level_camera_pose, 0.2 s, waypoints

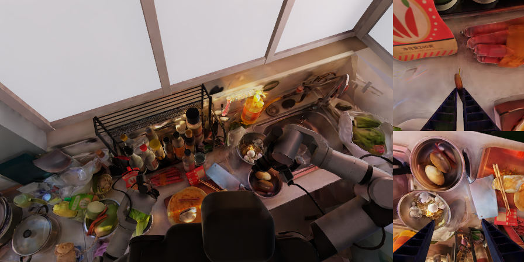R 270 913 297, 0 100 0, -84 0 -55, 69. L -268 1155 227, -9 94 33, 97 0 26, 10. Camera 1202, -1 89 46, 100 2 0
R568728324500600500416500445069 L433789307491594533597500526010

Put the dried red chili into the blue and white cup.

R568728324498600500417498445070 L433784307491594533597500526007
